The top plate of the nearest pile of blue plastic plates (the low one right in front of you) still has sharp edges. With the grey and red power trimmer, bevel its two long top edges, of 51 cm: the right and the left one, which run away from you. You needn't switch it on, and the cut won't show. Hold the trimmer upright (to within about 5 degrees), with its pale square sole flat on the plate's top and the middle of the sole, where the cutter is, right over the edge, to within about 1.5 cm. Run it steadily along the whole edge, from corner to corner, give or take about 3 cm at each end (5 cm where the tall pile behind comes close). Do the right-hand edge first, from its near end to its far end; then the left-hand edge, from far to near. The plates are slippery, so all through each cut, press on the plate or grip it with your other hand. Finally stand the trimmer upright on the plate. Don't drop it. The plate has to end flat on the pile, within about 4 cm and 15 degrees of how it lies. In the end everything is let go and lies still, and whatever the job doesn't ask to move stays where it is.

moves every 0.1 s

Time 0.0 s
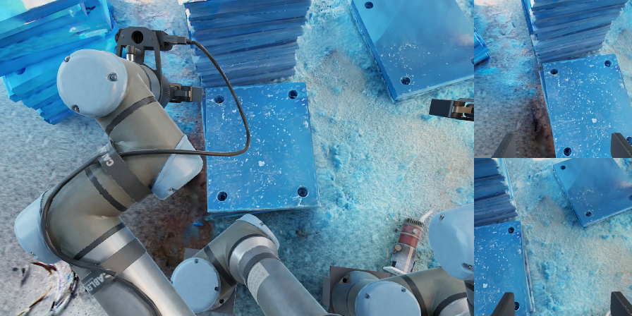C572 R593645321505587550599501490087 L457651336505589545599500489088

R501505500498497498500 L503506502500500500482
R503509500496495497500 L505512504500500500482
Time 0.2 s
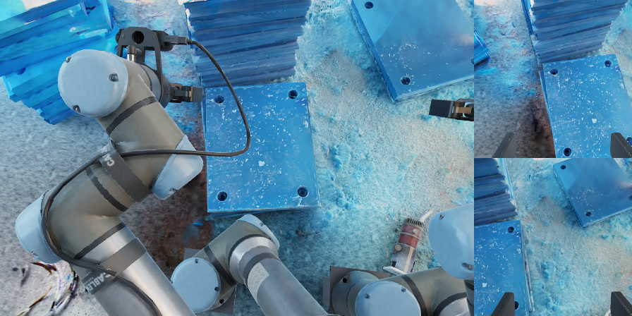C572 R593646321505587549600499492087 L457652336505589546599500489079

R507523499490488493500 L513529509501500500465
R510534499486483491500 L517541512502500500481
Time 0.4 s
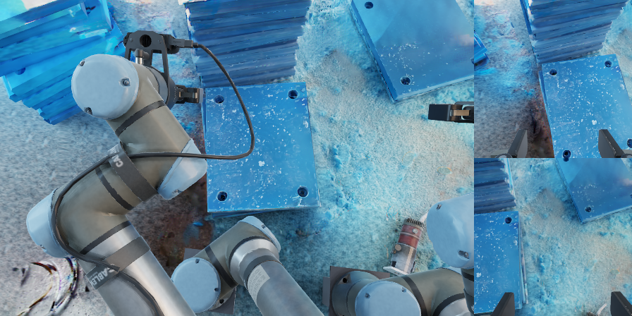C572 R594650321505590544600495499087 L460658338505589546599500489061

R513547498481475490500 L525558517502501499466
R516554497478471491500 L528563518503501499481
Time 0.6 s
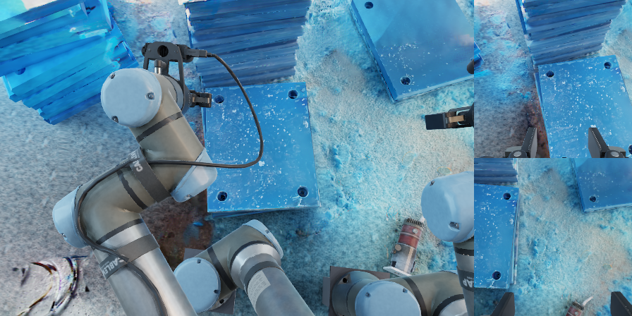C572 R597658321505594534598489516087 L464668341506588548599500489044

R518560495476469493500 L532570520503501499466
R519561494476469496500 L532570519504500500481
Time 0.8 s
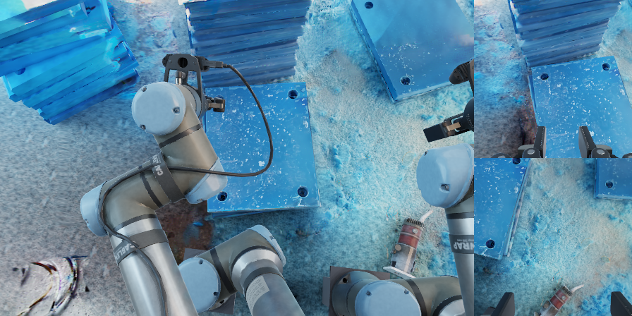C572 R599666320504597523594488532087 L468677344506587549599500488034

R520562493476470501500 L532570518505500499466
R521563492477470504500 L531570517505499499481
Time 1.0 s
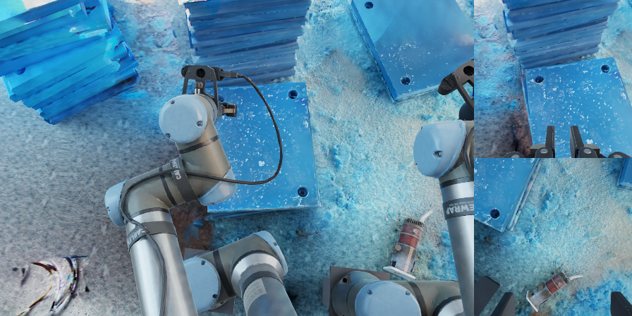C572 R603678319502600509586494551087 L474690347506585552599500488017

R521564491479471508500 L531568516506499499483
R521563490480471511500 L531568516506499500500
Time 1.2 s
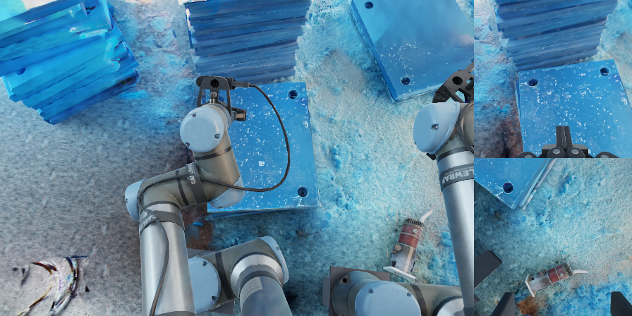C572 R607692317496600492572509569087 L481705351506583556599500489000

R522564488482472515500 L529564513507499499500
R523564488484472516500 L528561511506499499500
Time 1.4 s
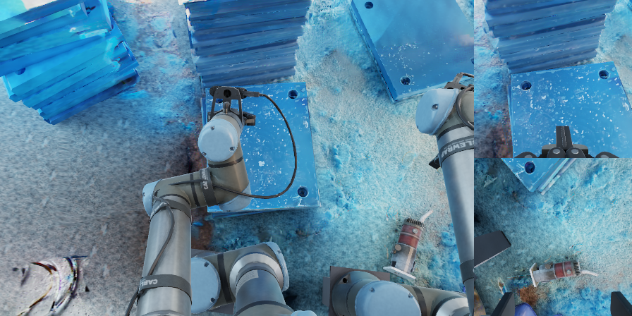C572 R611704315489597479557523579087 L486717354506580560599500490000

R523564487489472518500 L525555509506499499500
R523565486491472519500 L525552508506499500500
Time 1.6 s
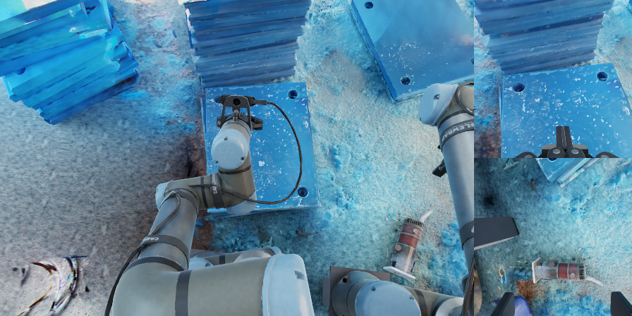C572 R616715312483594470539535585087 L491726356506578563600500490000

R522564484494472521500 L523548505507499500500
R522564484495471521500 L523547504507499500500
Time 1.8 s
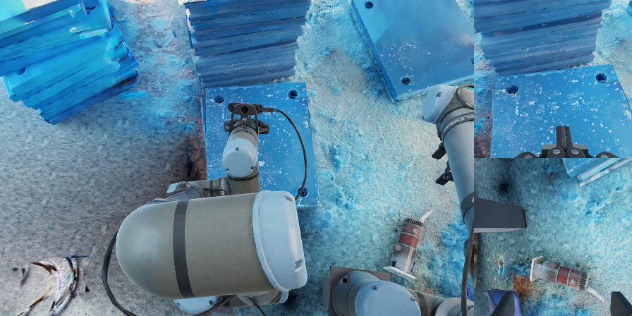C572 R620727309477590463519542589087 L495735357506575566600500491000

R522563483498470521500 L521545502507499500500
R522563483500470520500 L521545501506499499500
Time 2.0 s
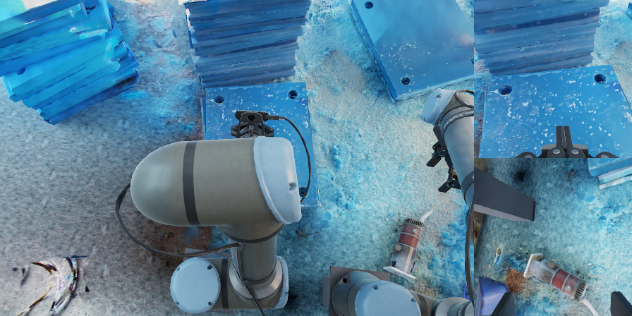C572 R624738306473586457496544590087 L499743357505572570600501492000

R522562481501470520500 L522544498507499499500
R521562481502470520500 L522544497508499499500
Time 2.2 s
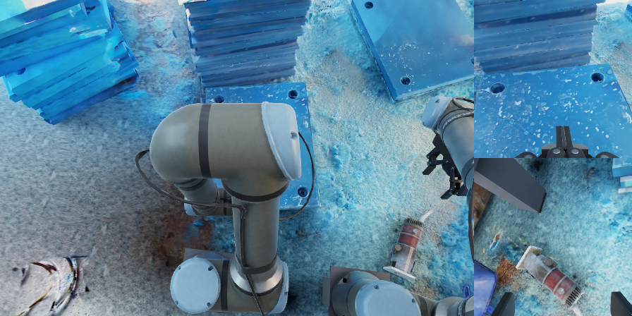C572 R628749303471583452474541587087 L503751357505568573600500492000

R521562480503470521500 L523544492509499500500
R521562480504470521500 L523545489510499500500
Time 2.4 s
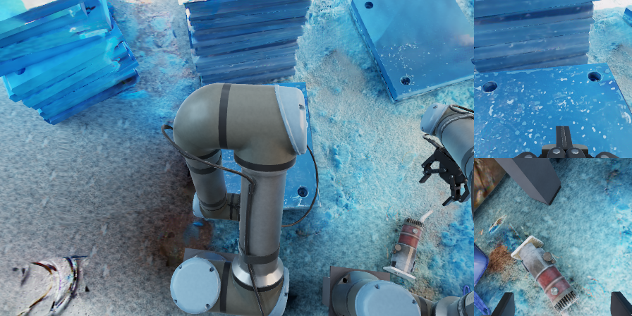C572 R631760300470580448453535581087 L507759356505564577600501493000

R520563478504470520500 L525546483511499499500
R519563478505470520500 L525547479511500499500
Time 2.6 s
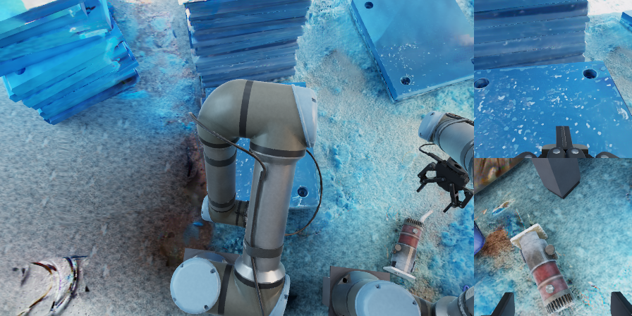C572 R635771296470578445434525571087 L511767353505558581600501494000

R516564475505471519500 L522551475510500499500
R515564473505472519500 L520554473510500499500
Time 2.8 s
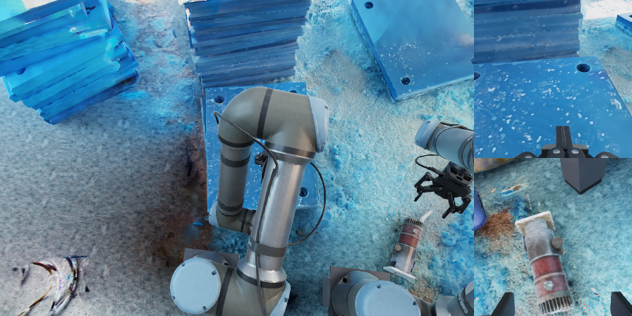C572 R638783291471576442420514558087 L515776348505553585600501493000

R510558473504477515500 L514555478508500499500
R506552474503482512500 L510553484506500499500
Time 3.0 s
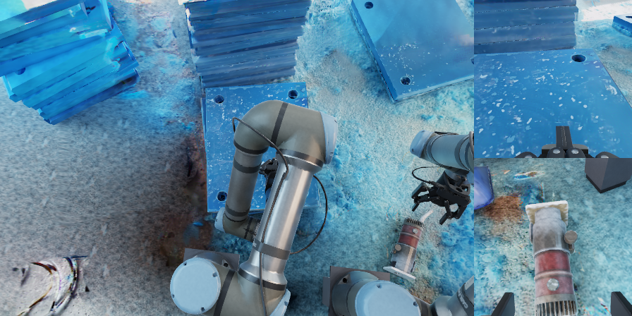C572 R640791288472575440413506548087 L518783345506549587600500493000

R500536480502490507500 L504540493
R498524485501495504500 L502528496
